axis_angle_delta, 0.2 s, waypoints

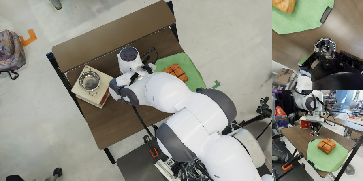R 644 88 17, 0 0 -100, -61 79 0, 37. Camera 279 238 1197, 25 -13 -96, -45 -89 0

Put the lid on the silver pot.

position: -0.2 0.0 0.2; gripper: 0.0
